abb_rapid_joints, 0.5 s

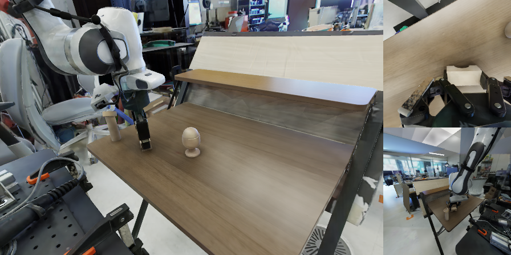R joints 11 37 1 -123 -4 160 38, 538 127 17, 0 0 -100, 38 93 0, 61. Camera 298 -390 326, 57 69 -45, 74 -67 -9
MoveAbsJ [11.3,37.3,1.0,-122.8,-4.4,160.3,38.3], vmax, fine, tool0;
g_MoveTo 61.2;

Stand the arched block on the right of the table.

MoveAbsJ [9.6,33.7,1.2,-125.1,-4.2,159.1,36.6], vmax, fine, tool0;
g_MoveTo 21.7;
